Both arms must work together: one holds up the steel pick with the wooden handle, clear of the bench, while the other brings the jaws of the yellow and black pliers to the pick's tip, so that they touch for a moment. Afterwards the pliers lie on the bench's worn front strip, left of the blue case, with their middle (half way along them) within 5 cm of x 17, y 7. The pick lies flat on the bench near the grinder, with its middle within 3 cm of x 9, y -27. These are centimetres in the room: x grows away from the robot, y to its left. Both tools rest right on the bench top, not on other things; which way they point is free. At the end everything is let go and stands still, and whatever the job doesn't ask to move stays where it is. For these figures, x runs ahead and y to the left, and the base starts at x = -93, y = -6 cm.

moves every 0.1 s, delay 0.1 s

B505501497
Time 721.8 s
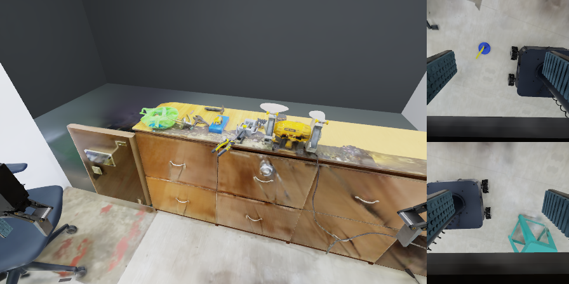C535 R606606305498600498600502495086 L388619319500600501600500503086 E500536

R499500498 L501501498 B510503497
R499500498 L501501498 B514505496
B517506496
B517507496
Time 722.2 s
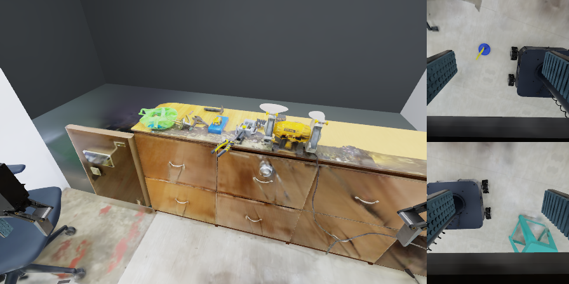C535 R606606305498600498600502495086 L388619319500600501600500503086 E500536

B518507496
B518507496
B518507495
B518507495
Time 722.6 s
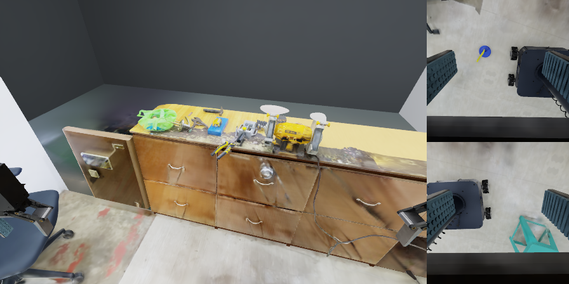C535 R606606305498600498600502495086 L388619319500600501600500503086 E500536

B517507496
B517507496
B517506496
B518506496
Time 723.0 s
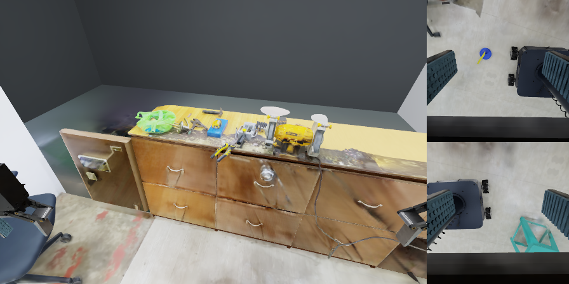C535 R606606305498600498600502495086 L388619319500600501600500503086 E500536

B518506495
B518507495
B518507496
B518507496
